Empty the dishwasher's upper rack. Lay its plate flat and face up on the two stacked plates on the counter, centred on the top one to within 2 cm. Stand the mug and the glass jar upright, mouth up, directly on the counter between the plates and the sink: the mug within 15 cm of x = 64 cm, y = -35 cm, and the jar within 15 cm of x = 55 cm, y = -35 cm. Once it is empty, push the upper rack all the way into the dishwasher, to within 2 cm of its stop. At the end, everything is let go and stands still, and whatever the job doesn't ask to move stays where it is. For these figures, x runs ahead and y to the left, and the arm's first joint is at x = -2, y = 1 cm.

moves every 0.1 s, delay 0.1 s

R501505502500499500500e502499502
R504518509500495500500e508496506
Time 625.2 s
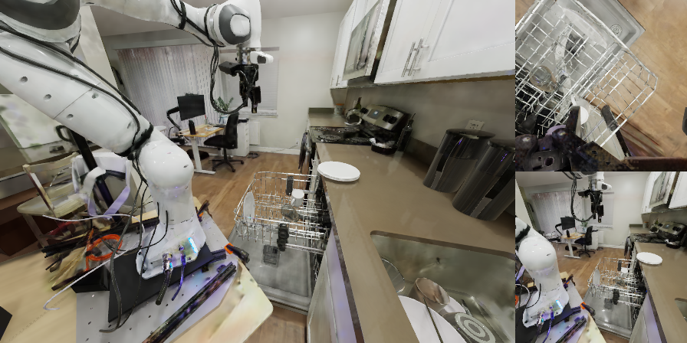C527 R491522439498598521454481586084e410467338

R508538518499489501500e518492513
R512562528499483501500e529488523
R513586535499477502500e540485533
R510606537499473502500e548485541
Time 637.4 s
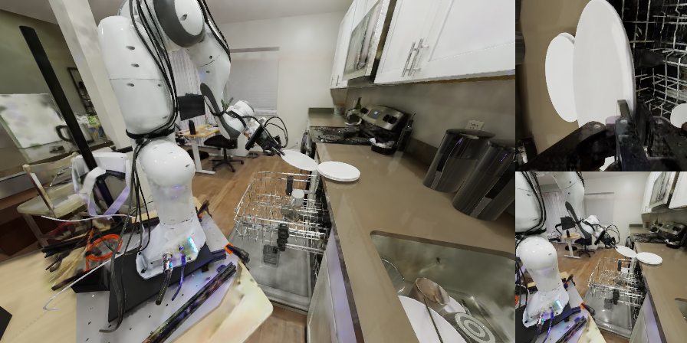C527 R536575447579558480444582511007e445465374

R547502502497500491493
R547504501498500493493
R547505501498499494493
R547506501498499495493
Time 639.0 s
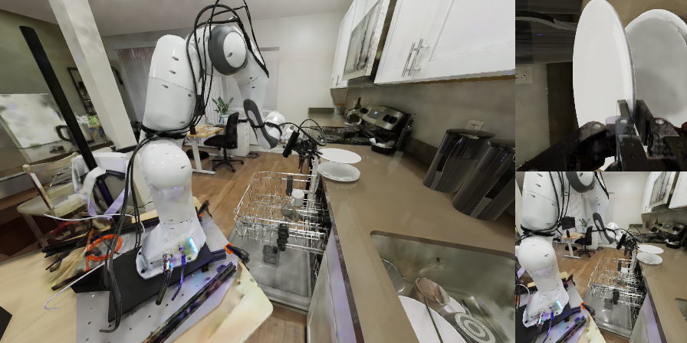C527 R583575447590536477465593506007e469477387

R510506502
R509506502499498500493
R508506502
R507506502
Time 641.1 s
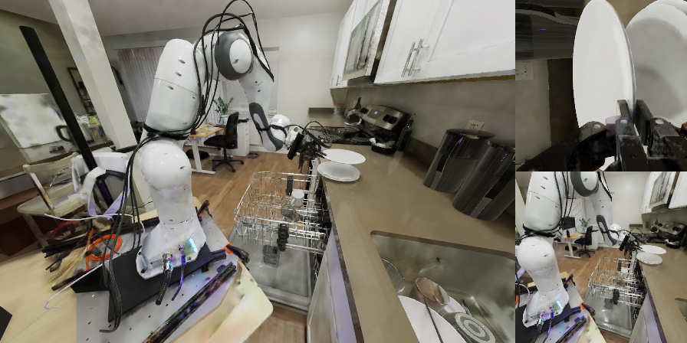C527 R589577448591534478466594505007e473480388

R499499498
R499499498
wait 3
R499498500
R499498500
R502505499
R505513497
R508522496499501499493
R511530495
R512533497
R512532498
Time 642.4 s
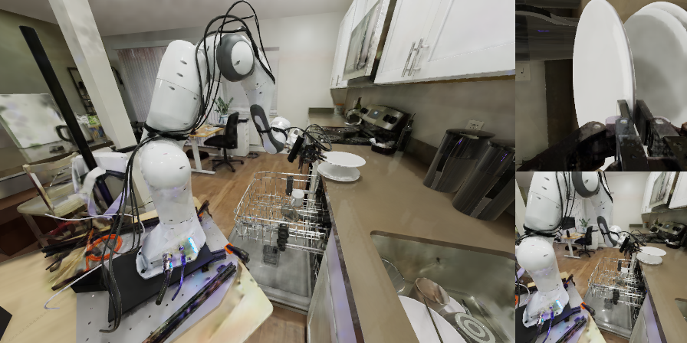C527 R589581446591534479466594504007e474481389

R512525501
R512519503
R511513504
R510509504
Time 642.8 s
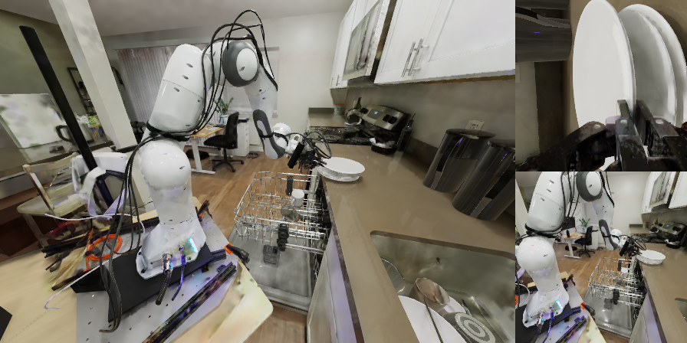C527 R590588445591535479465594504007e477484391

R510506503
R509504503
R510502503499501497514
R510500502499501498507
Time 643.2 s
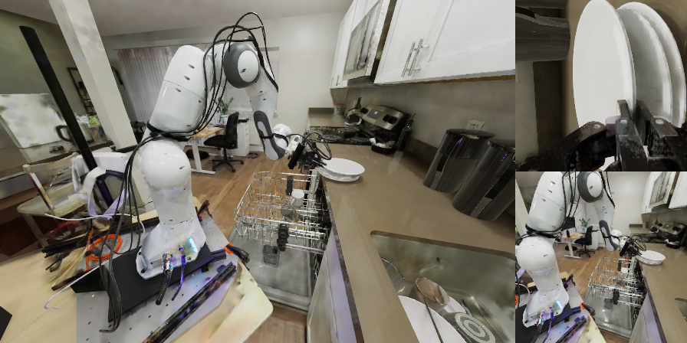C527 R590589446591535479465594504007e478484391

R510500502499501498512
R509501501
R507503500
R506504500
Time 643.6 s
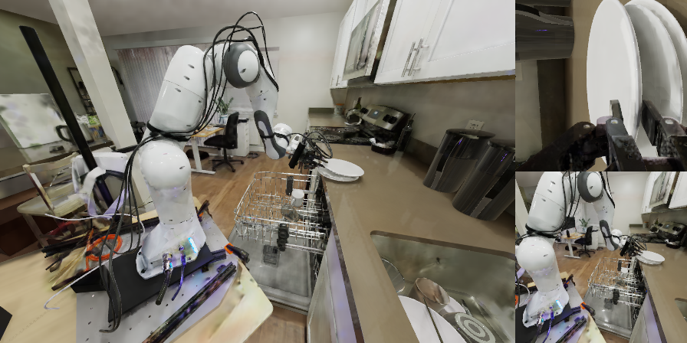C527 R591587446592534479466594505020e478484391

R502503500
R498502501
R492500503
R486498504
R480495505498502499506
R476493504498502500506
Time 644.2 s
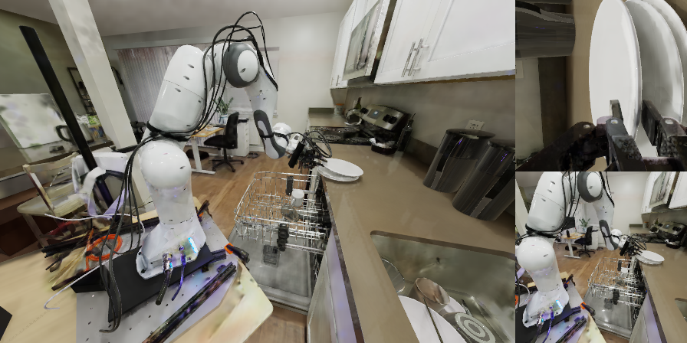C527 R590587448592534480467594504021e477484391

R473491502499503500520
R472490500499503500515
R471488499499504500534
R470488498498504501525
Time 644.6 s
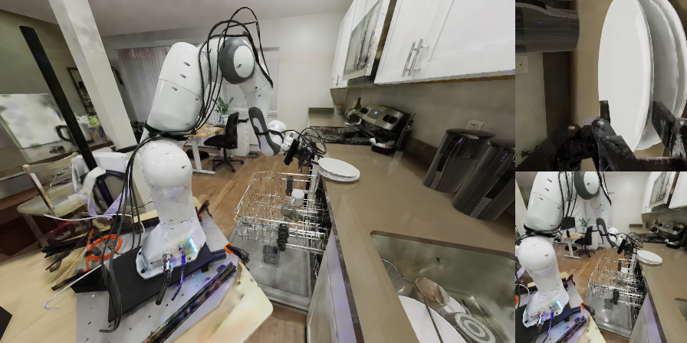C527 R584583451593533481468594504040e473481391

R472489498498504501537
R474492497498503502530
R479497495497503502526
R483501494497503502517
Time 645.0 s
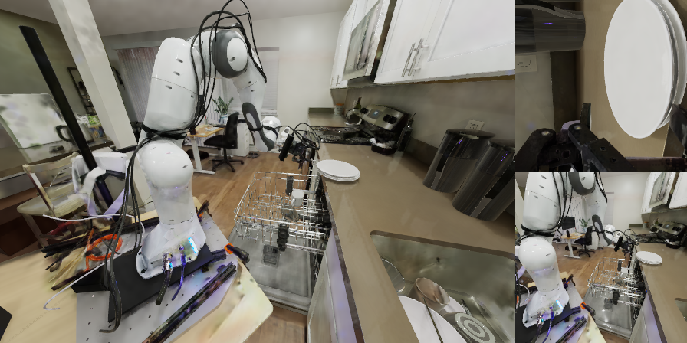C527 R577577452593532481469595506076e469478389

R488505493496503503508
R491508494496503503500
R493509494496503503500
R493509495496503503500
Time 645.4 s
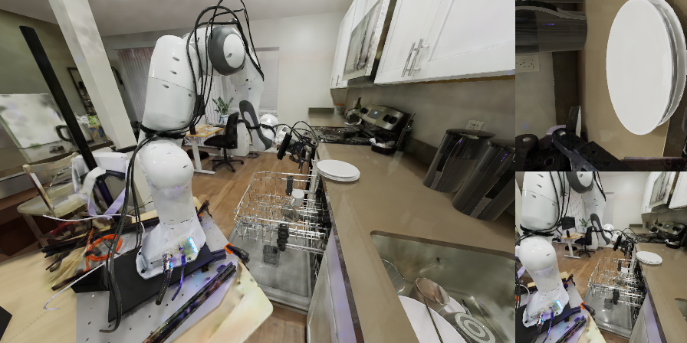C527 R576576452593532481469595506084e467476388

R493509495496503503500
R494509495496503503500
R495507497497502502500
R497505498
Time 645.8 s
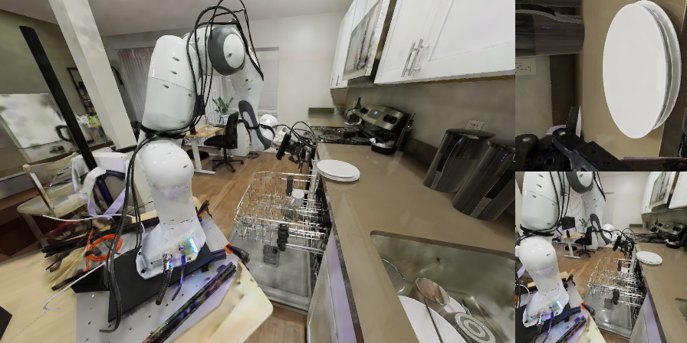C527 R575577451592533479468594505084e467476389

R500504499
R501503499
R502503500
R503502500
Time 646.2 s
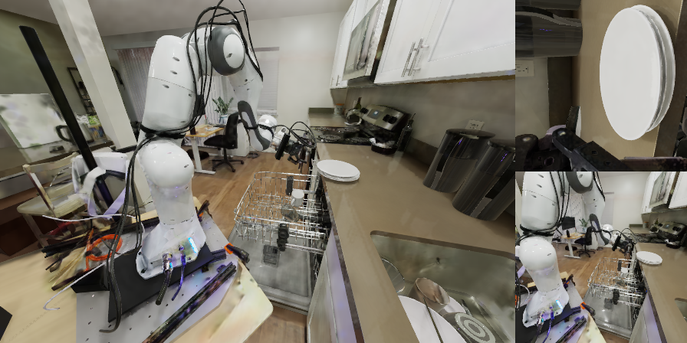C527 R574578451592533478467594504084e467476389

R502502501
R502501501
R502501502
R502500503
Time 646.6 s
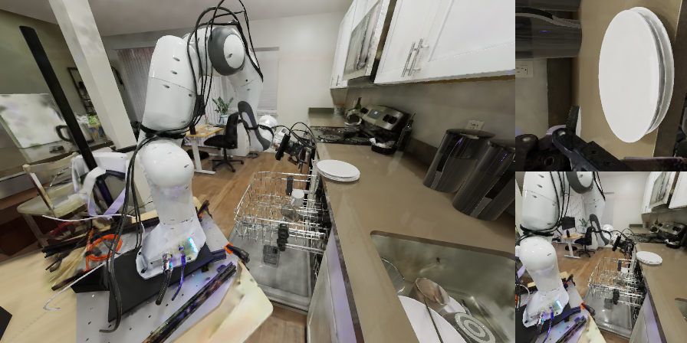C527 R574578450592533478467594504084e467477389

R502500503
R502500503
R502500502
hold
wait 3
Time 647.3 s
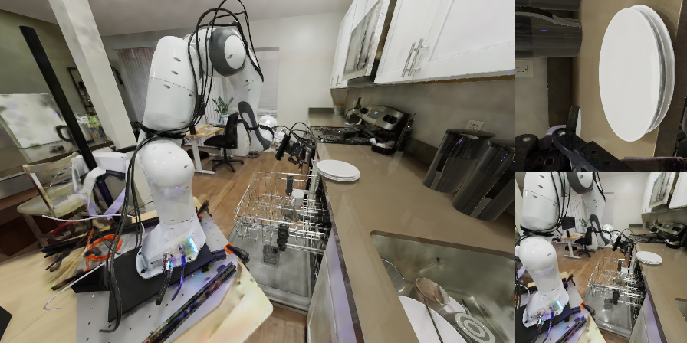C527 R574578451592533478467594504084e467477390

hold
R499506500500500502500e502501501
R497522498499501508500e508505502
R492547497498502517500e516511504
R486574498498503528500e527518504
R480595501499503537500e538526503
R474608508502501544500e548534501
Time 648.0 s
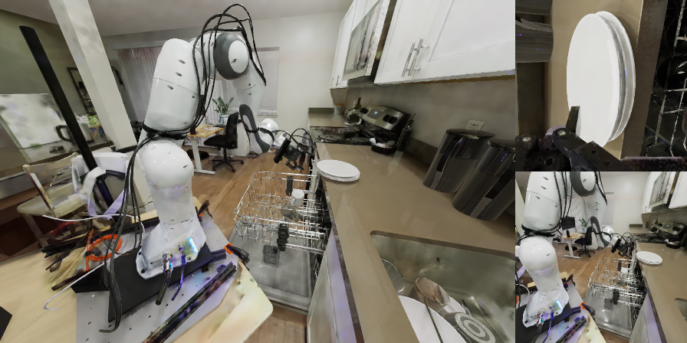C527 R571592449584547474452588503084e471480391

R469611519508500548500e554540496
R468605530515498549500e558546491
R471592542522498547500e559550485
R479575551528498543500e557552479
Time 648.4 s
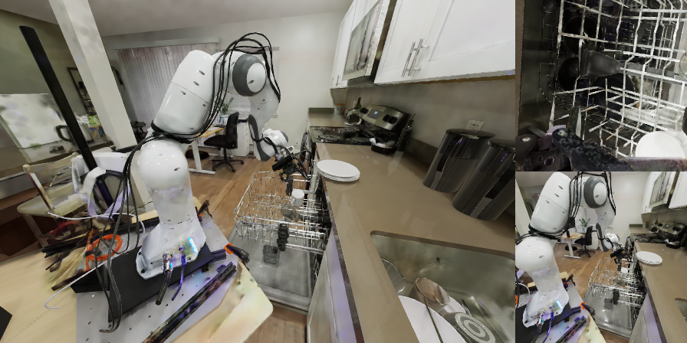C527 R560624452553582477417556508084e484490391

R490556556532499536500e554553475
R503538556535501529500e548552471
R515523551534503522500e541549470
R523512543532504516500e534544472
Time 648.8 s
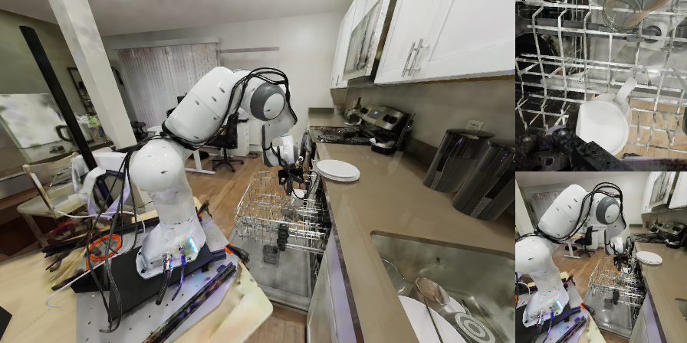C527 R555641466518598503403517519084e499504385

R524504534526504510500e526536476
R519500525519503506500e517526482
R510497518512501503500e510516489
R503495514508500501500
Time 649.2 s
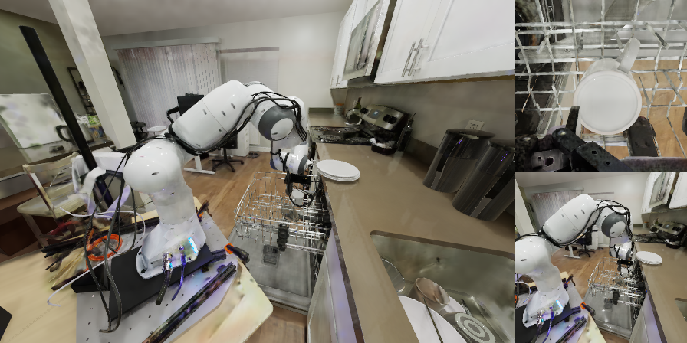C527 R562645473507596526404500527084e506514379

R500493512505499501500
R499493510504499501500
R499493507503499500500
R499494505
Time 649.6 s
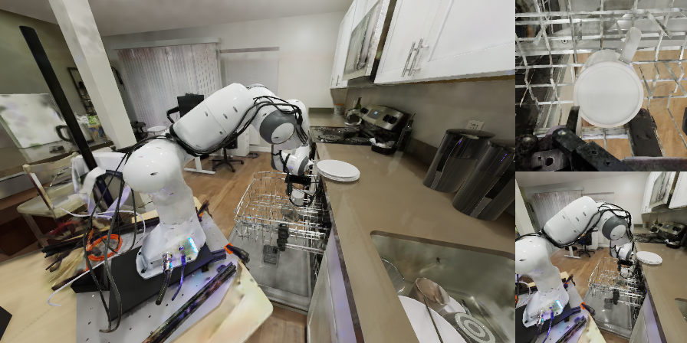C527 R563645475507596528404499527084e507515379

R499495503
R499497502
R499498500
hold
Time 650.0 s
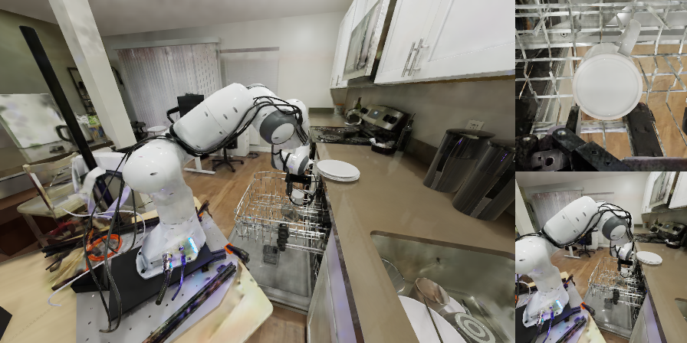C527 R563643476507595530403499526084e507515378

R498500499
R497501499
R497501499
R498500499
hold
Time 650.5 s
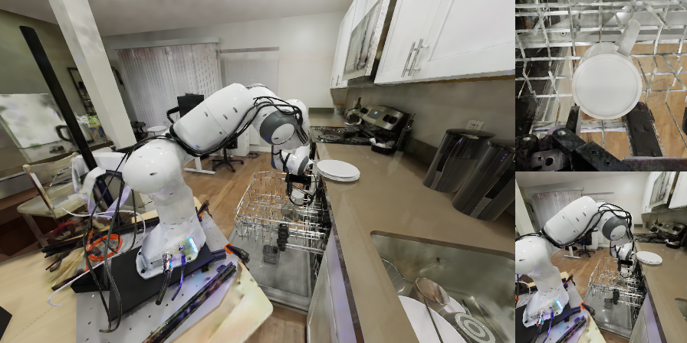C527 R562644476507595530403498526084e507515378

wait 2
R504504505
R508509510500500501500
R513515516
R519521522
R521525525498500502500
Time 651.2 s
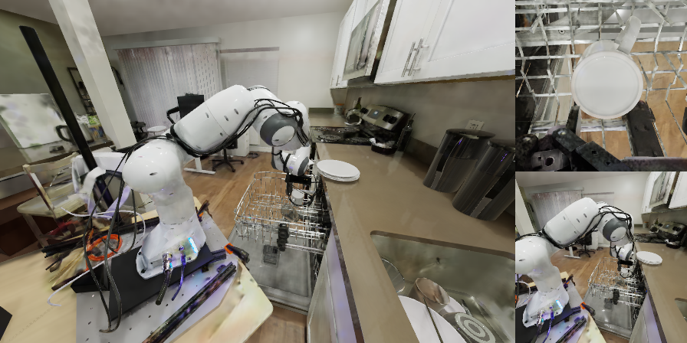C527 R563645478506595531403498526084e508518379

R522528526498499502500
R519528524498499502500
R517528520
R513528515
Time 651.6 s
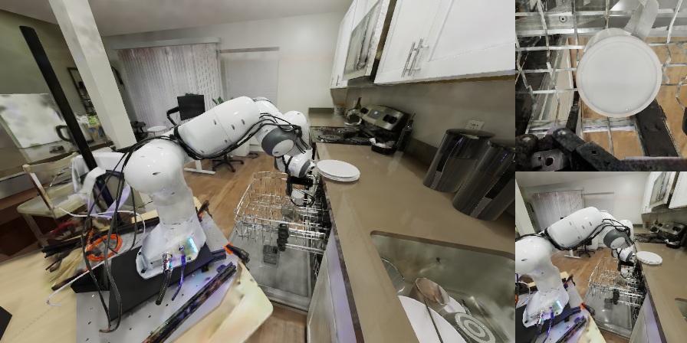C527 R567651483504595532403496525084e509526382

R510528512
R508525508
R506522506497500500500
R505516502497500500500
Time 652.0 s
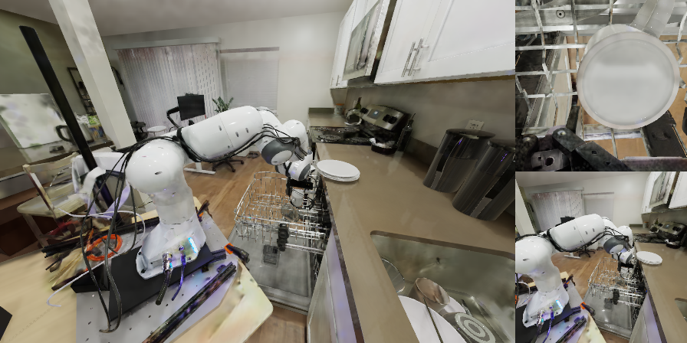C527 R569657486504594533403495525084e510534385

R505512499496500500500
R504509496496500499500
R504508494496500499500
R502509490496500499500
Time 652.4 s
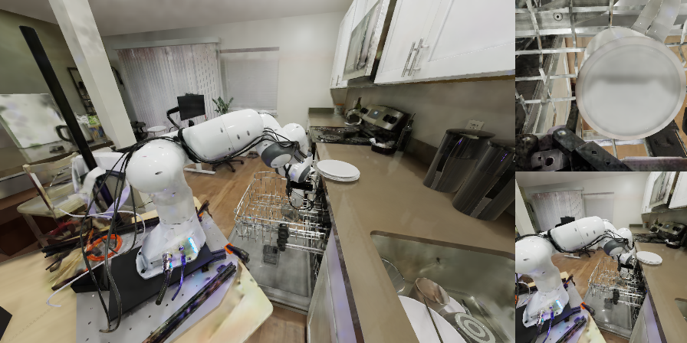C527 R569660486503594533404494526084e510536385

R501510487496500499500
R499510485497499499500
R497510484
R497508485
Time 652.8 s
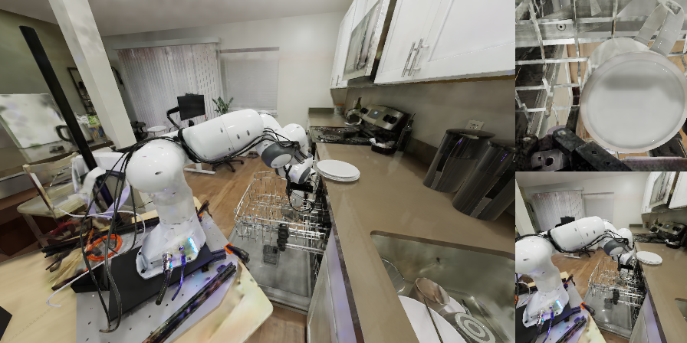C527 R568662483503595531404494526084e510536384

R498507486
R499505489498499498500
R500503492497499498500
R500501494497499498500
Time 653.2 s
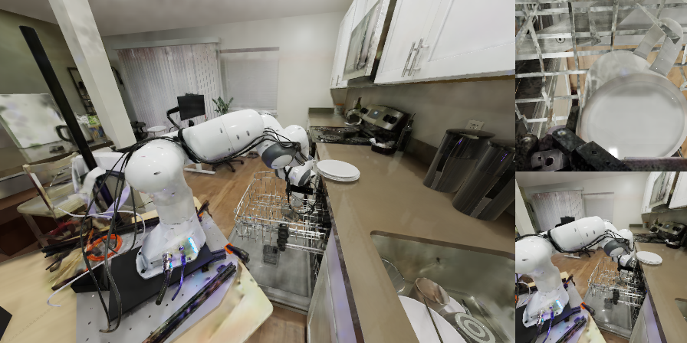C527 R568663481502595532404494526084e511536383

R501500495497499498500
R501500495497499498460
R501500495497499498460
R501500496497499498460
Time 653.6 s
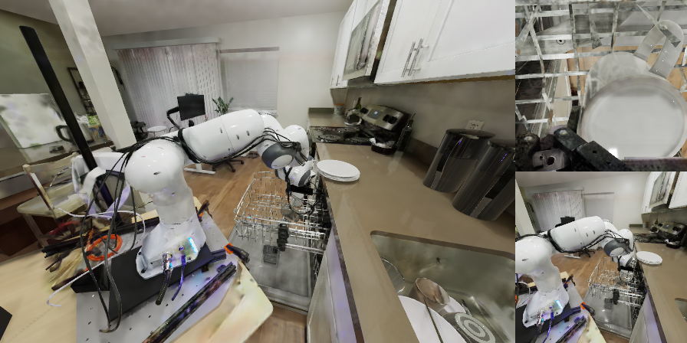C527 R568663481503595532404494526082e511536383

R501500496498500498460
R501500496498501499460
R501500496
R502500496
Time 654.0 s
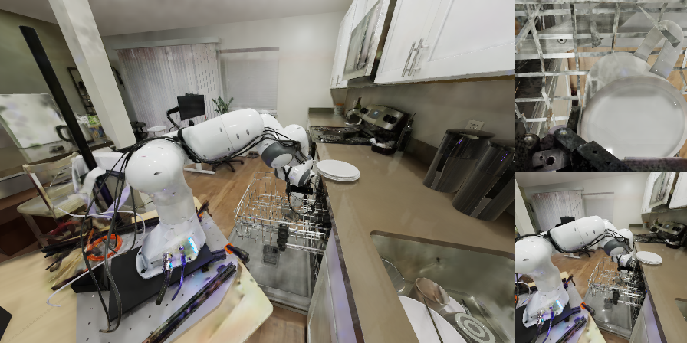C527 R567663481503595531403496524083e510536384

R502500496
R502500497
R502500497
R503501498
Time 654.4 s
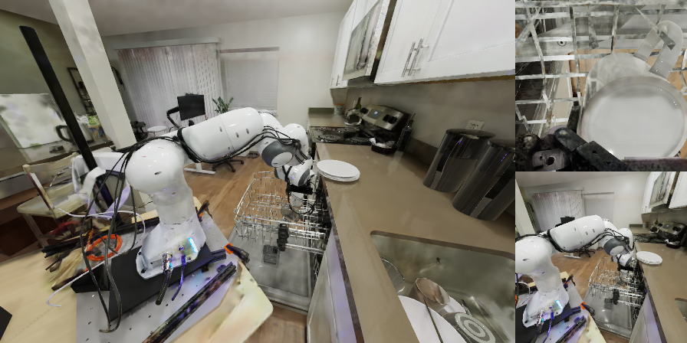C527 R567663480504595530403496525083e510535384

R502496497
R502491497500500499490
R501481496499500496490
R499472496498500494490
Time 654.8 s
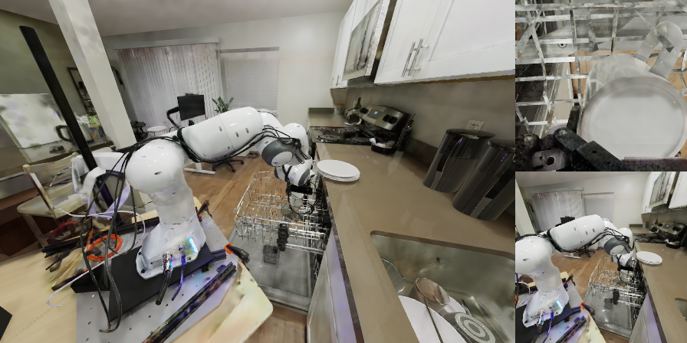C527 R567663480504596529403496526083e510534384

R497460497498500489490
R495451499498499486490
R487445504498499487490
R482442506497498488490
